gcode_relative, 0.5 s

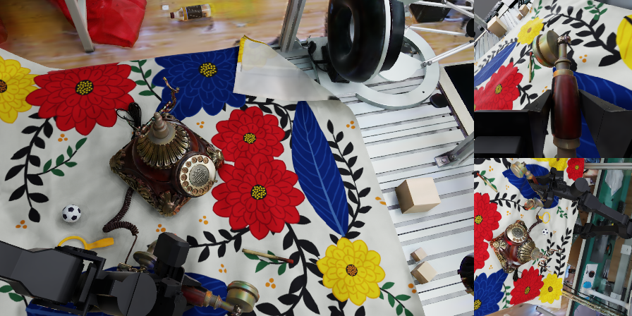R 472 -176 76, 74 -9 -67, -46 -78 -41, 30. Camera 483 -278 810, 15 42 -90, 97 -22 6

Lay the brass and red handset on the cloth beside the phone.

G91 G1 X2.8 Y-8.8 Z-35.6 A3.3 B0.2 C-2.1 S0.0
